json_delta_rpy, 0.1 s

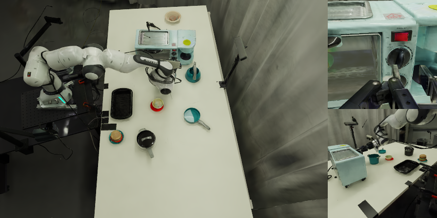R 837 25 151, 44 87 -21, 89 -45 0, 32. Camera 474 -960 1403, 12 43 -89, 96 -29 -1

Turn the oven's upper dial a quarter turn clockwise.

{"arm": {"position": {"x": -0.3, "y": -0.3, "z": 0.0}}}
